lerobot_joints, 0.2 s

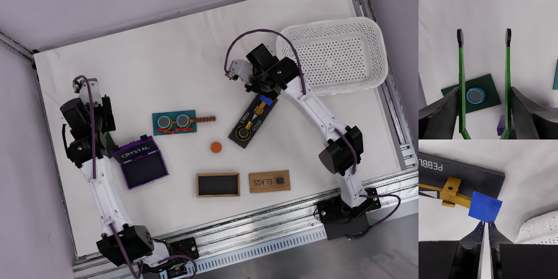R joints 22 131 123 -74 -6 -32, 419 -137 100, 10 14 -99, 82 -58 0, 0. L joints 8 109 99 -44 3 18, 467 382 173, 60 2 -80, -13 -98 -12, 57. Camera 219 108 1322, 8 -2 -100, -26 -97 0
{"right_j1.pos": 22.2, "right_j2.pos": 131.3, "right_j3.pos": 123.4, "right_j4.pos": -73.6, "right_j5.pos": -5.8, "right_j6.pos": -32.3, "right_grip.pos": 0, "left_j1.pos": 8.5, "left_j2.pos": 108.7, "left_j3.pos": 99.4, "left_j4.pos": -44.4, "left_j5.pos": 2.9, "left_j6.pos": 18.0, "left_grip.pos": 66}

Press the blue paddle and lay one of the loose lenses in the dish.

{"right_j1.pos": 22.2, "right_j2.pos": 131.3, "right_j3.pos": 123.4, "right_j4.pos": -73.6, "right_j5.pos": -5.8, "right_j6.pos": -32.3, "right_grip.pos": 0, "left_j1.pos": 13.2, "left_j2.pos": 105.3, "left_j3.pos": 102.1, "left_j4.pos": -56.6, "left_j5.pos": 7.1, "left_j6.pos": 28.0, "left_grip.pos": 62}
